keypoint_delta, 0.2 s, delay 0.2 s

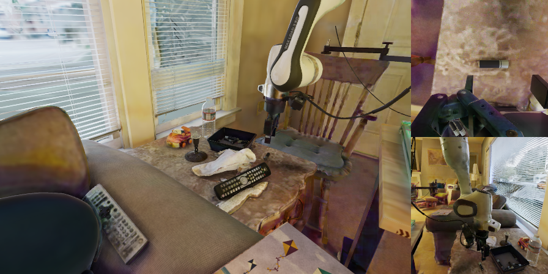R 257 385 834, 0 100 1, -47 1 -88, 70. Camera 476, 0 42 91, 100 -1 0

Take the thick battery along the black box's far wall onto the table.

done
